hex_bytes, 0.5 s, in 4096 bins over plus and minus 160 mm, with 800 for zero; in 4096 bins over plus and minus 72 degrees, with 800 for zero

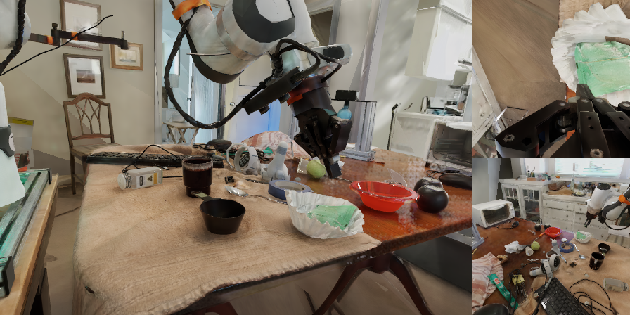R 180 119 471, 37 90 -21, -36 35 87, 0. Camera 243, 1 22 98, 100 -6 0

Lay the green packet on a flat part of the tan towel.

7E88739706DE7BD6764EF
